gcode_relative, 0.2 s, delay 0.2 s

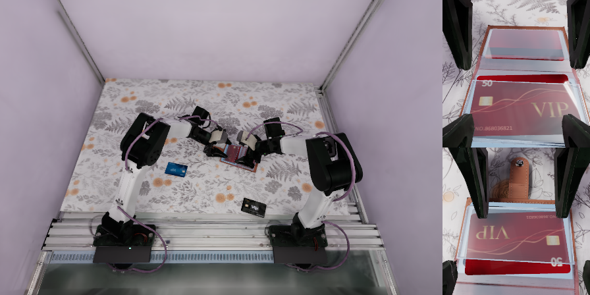R 332 -113 33, 19 69 -70, 96 -27 -1, 92. L 351 -55 21, -24 -86 -45, -96 26 0, 66. Camera -110 4 850, 49 -4 -87, 0 -100 4

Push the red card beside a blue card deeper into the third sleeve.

T1 G91 G1 X0.5 Y0.1 Z0.1 A0.0 B0.0 C0.0 S93.2
T2 G91 G1 X0.0 Y0.0 Z0.6 A0.0 B0.0 C0.0 S65.2
